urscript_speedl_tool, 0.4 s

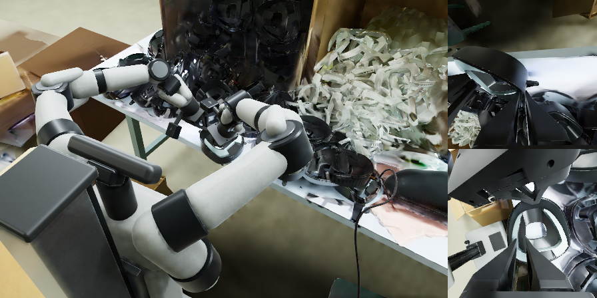R -22 786 830, -32 88 35, 76 2 66, 16. L -62 795 909, 43 90 11, -67 23 70, 10. Camera 843, 0 70 71, 100 0 0

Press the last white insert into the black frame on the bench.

speedl(in_tool([-0.023, 0.035, -0.006, 0.00, -0.17, 0.01]), a=5) # right
rq_move(255) # right
speedl(in_tool([0.000, 0.000, 0.000, 0.00, 0.00, 0.00]), a=5) # left
rq_move(255) # left
